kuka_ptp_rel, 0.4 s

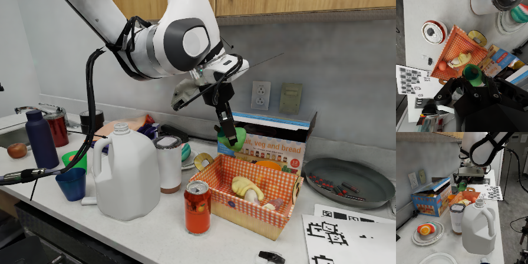R joints 29 10 -28 -125 -7 154 55, 634 -8 205, 33 -14 -93, 69 71 14, 49. Camera 178 -348 448, 64 67 -38, 72 -70 -1

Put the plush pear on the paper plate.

PTP_REL {A1 1.89, A2 -5.00, A3 1.98, A4 -2.82, A5 -0.49, A6 1.14, A7 4.59}
GRIP(10.0)
